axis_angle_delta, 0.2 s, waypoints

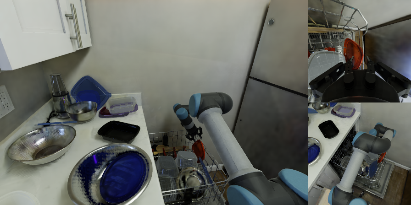R 629 -55 -194, -5 -53 -85, -8 -84 53, 38. Camera -174 526 534, 88 -25 -41, -27 -96 1

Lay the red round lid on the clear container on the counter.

position: -0.4 -2.4 -2.8; rotation: 0.99 -0.12 0.00 3.9
